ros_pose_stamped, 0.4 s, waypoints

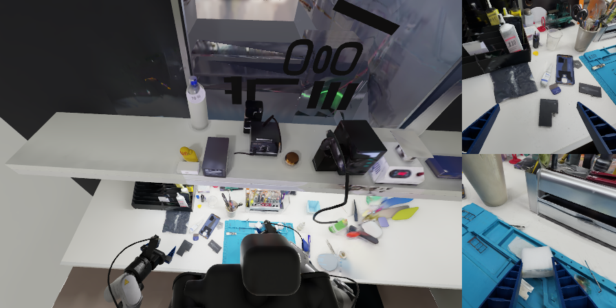R 395 -122 26, 71 42 -56, 52 -86 1, 37. L 239 407 229, 74 -32 -59, -38 -93 2, 101. Camera -42 78 1303, 64 -1 -77, -1 -100 1
right_pose: {position: {x: 0.3953, y: -0.1217, z: 0.0259}, orientation: {x: -0.851, y: -0.237, z: -0.453, w: 0.123}}
right_gripper: {position: 0.0369}
left_pose: {position: {x: 0.2393, y: 0.4069, z: 0.2286}, orientation: {x: 0.876, y: -0.165, z: 0.444, w: 0.097}}
left_gripper: {position: 0.1010}

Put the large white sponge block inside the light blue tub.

right_pose: {position: {x: 0.3955, y: -0.1213, z: 0.0275}, orientation: {x: -0.850, y: -0.237, z: -0.453, w: 0.127}}
right_gripper: {position: 0.0241}
